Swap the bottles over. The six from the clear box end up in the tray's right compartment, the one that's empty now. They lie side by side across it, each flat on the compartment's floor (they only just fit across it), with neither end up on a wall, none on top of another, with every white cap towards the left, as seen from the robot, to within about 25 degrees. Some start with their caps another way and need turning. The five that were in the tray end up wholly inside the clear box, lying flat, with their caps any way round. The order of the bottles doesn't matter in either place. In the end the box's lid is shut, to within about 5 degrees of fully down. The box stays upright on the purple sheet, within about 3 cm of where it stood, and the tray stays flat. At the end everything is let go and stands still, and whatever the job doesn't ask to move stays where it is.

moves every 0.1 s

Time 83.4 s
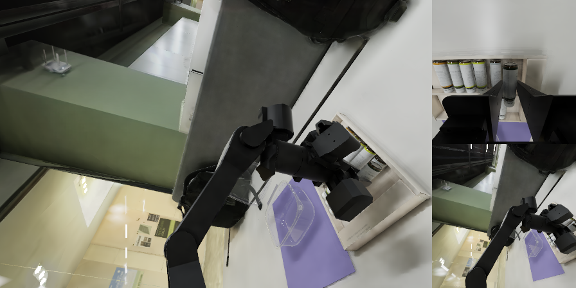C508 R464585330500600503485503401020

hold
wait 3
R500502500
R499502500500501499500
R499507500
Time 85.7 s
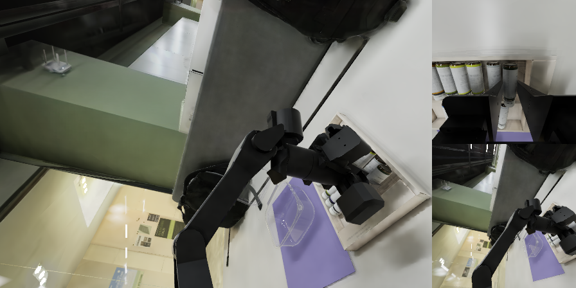C508 R464591330500600503484503401020

R500512500500499500514
R499505500500499500509
R499502500500500500506
R500503499
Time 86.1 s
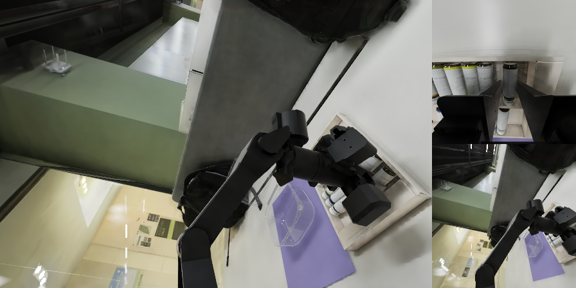C508 R464593330500600503485503401026

hold
hold
hold
R500496500
R499492500
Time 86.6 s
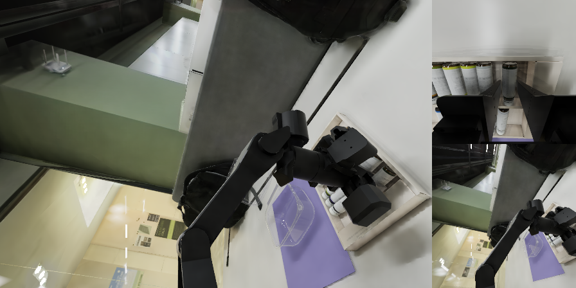C508 R464593329500600503485503401027

R500487500
R500483500
R486481502501501495500
R473482505502501490500
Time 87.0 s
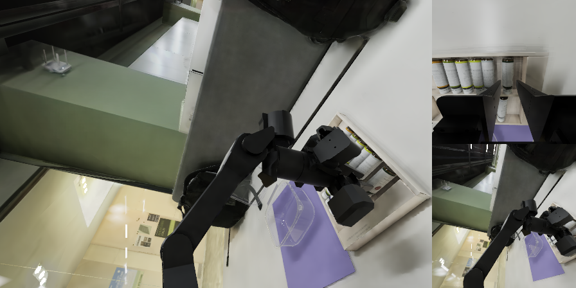C508 R460586330504600504484504401027

R462488510503501485500
R459492512503502483500
R463496511503503485500
R466498511503502487500
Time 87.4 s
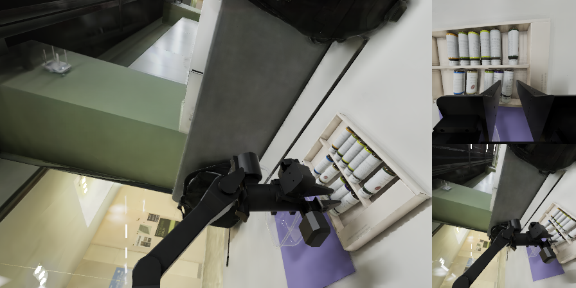C508 R444582335526596506484511402027

R482499506502502492500
R493499502501501496500
hold
hold
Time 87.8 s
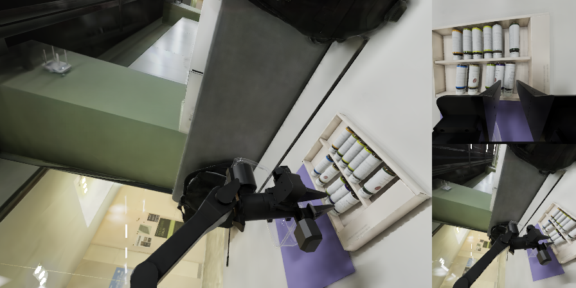C508 R441582336531595507484513402027

hold
hold
R500501500500497500500
R501503500500495499500
R504511499500496499500
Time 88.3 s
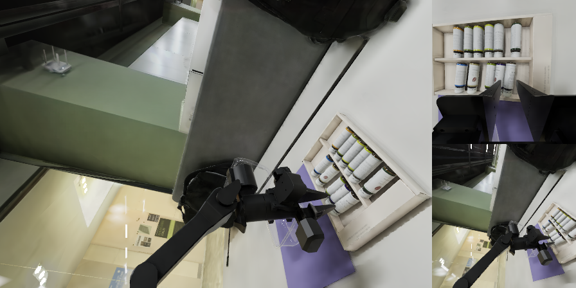C508 R441583336531595509488513402027

R508519497
R508522495
R505522496
R502516497
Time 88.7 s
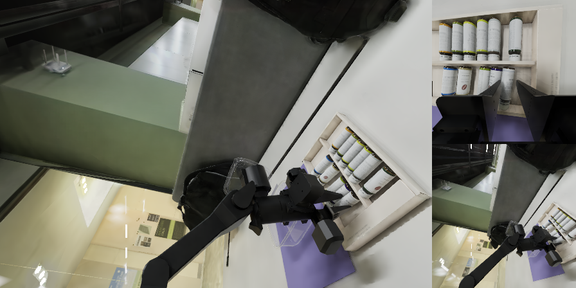C508 R444590334532594510489514402027

R501511498
R500509497
R500508497
R500508497498500501494
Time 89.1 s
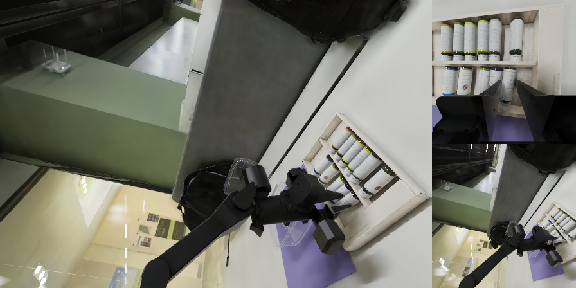C508 R444590335532594511489515402027

R500508496498500501494
R499508497499500501489
R499507496499501501489
R500506497499501500494
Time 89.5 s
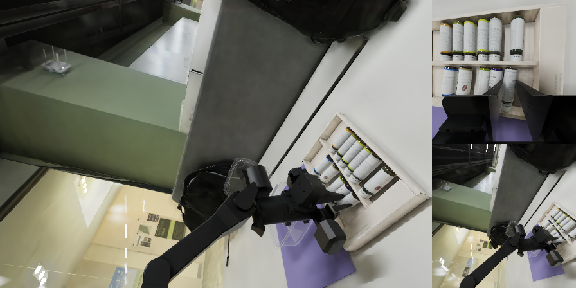C508 R444590335532594511489515402020

R500506496498500500490
R499506496498500501494
R499506497498500501494
R499507497498500501494
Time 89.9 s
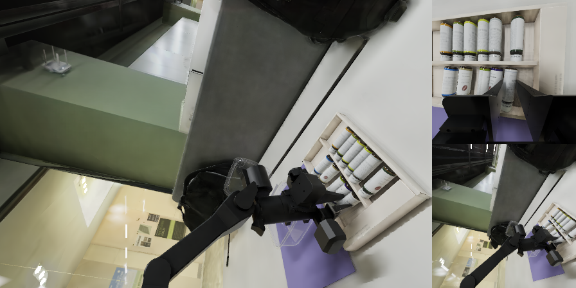C508 R444590335532594511489515402020

R500506496498500501504
R499506496
R500506497
R500506496
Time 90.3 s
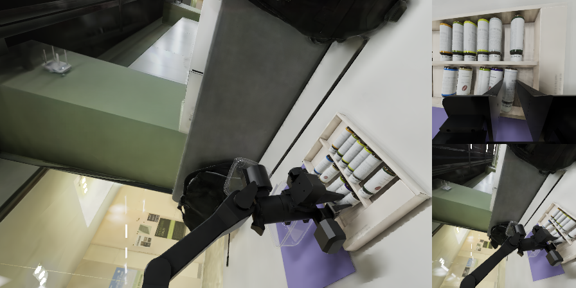C508 R444590335532594510489515402020

R499506497
R499507496499500500514
R499506497499500500507
R499507496
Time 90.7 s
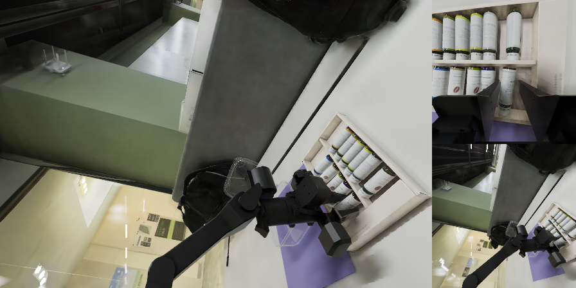C508 R444593333532594509488513402027

R500501500500500500494
hold
hold
hold
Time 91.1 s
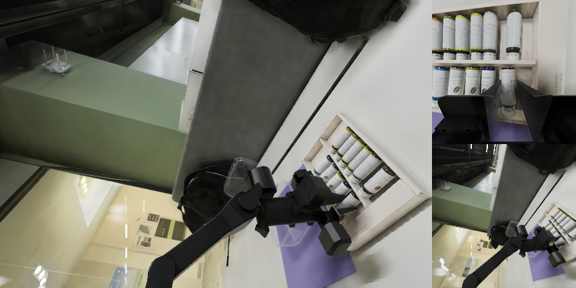C508 R444593334532594509488513402025

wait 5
R500500499500500500494
R500499500500500500494
R500500500500500500489
R500500501500500500489
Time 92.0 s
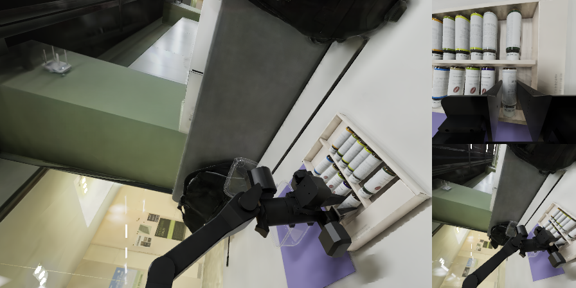C508 R444593333532594509488513402021

R500500500500500500494
R500500500500500500490
R500500499500500500494
R500500500500500500494
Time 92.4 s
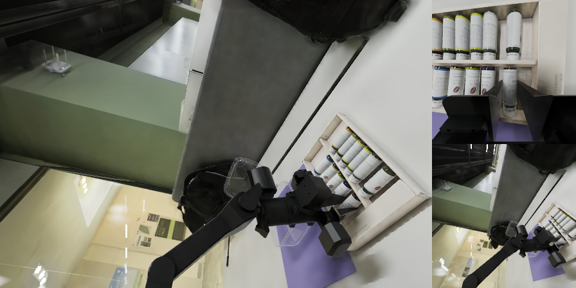C508 R444593333532594509488513402020

R500500500500500500494
R500500500500500500504
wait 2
R500495501
R500490502
R500482503
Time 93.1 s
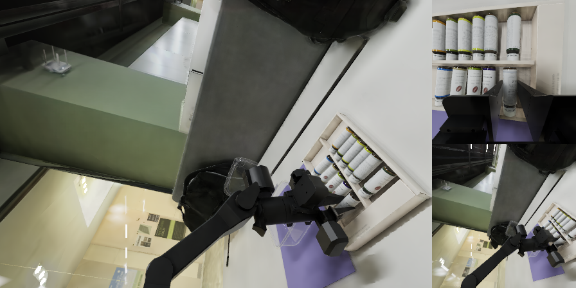C508 R444591334531595508488513401020

R500475505
R488472511498488503500
R475471516497476505500
R462473521496463507500
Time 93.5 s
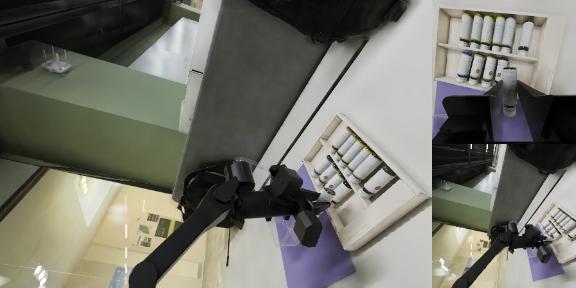C508 R438580339524596512509510401020

R456474524497458508500
R450478526500453507500
R445483527502451507500
R443492527505450507500
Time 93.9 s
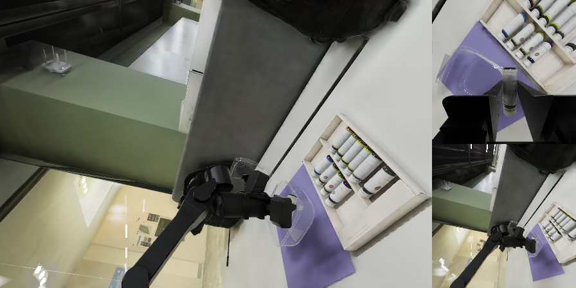C508 R418573351502598522566515426020

R442497527507450507500
R443504525509453506500
R445508525511456506500
R453509521512463505500
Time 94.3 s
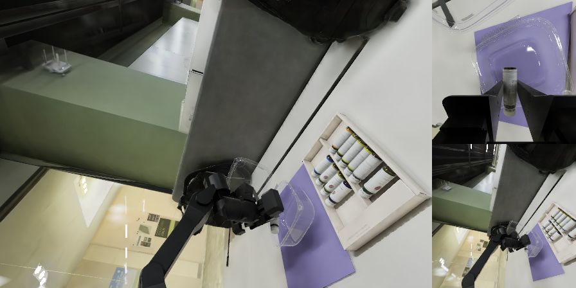C508 R396575362475593528594530482020

R462509517511470504500
R479505510507483502500
R490502505504492501500
R497500502
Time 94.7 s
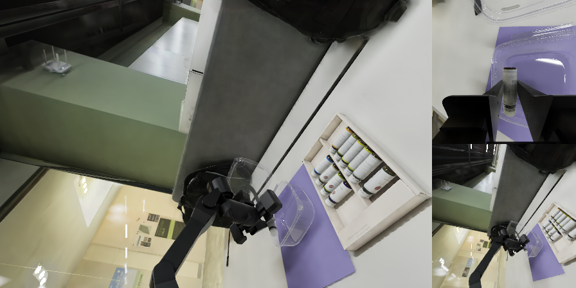C508 R388577366466589529594534505020

hold
hold
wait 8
R499509499
R498519499500501501500
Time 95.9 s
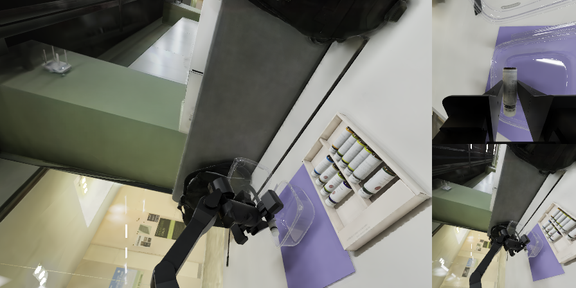C508 R388579366466589530594534506020

R495525499
R494526500
R496522500
R498517500
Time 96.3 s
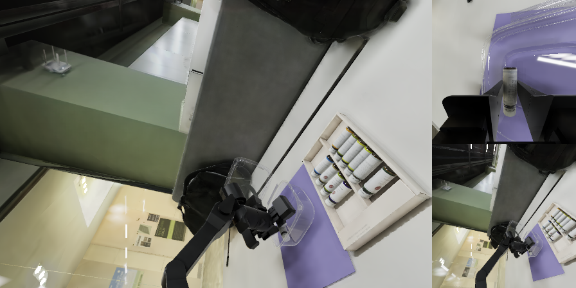C508 R386588365465589530594535506020

R500511500
R501508500
R500505500
R500502500
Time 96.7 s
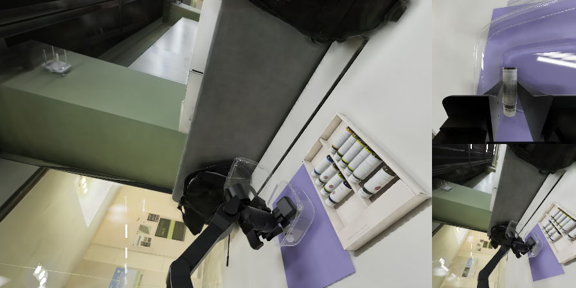C508 R386591365465589530594535506020

hold
hold
hold
hold
R499500499500500500514
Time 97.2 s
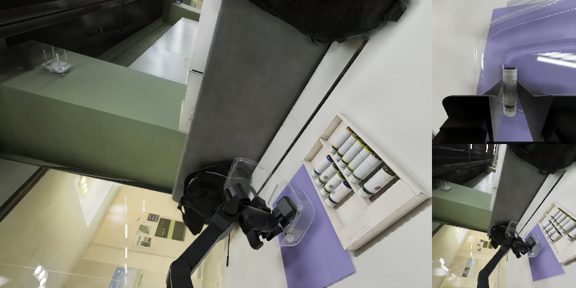C508 R386591365465589530594535505021

R499500500500500500510
R500496500500500500505
R500491500500500500495
R502483499
